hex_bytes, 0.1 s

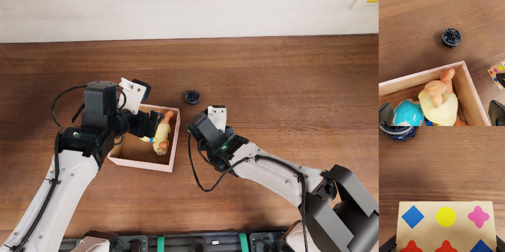R 75 726 267, 2 80 60, 100 -3 1, 55. L -114 603 278, 40 71 58, 89 -16 -43, 81. Camera 788, 0 93 37, 100 0 0

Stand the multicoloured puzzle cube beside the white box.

76D7BE85A8167E77CA8528008008008008008001D1
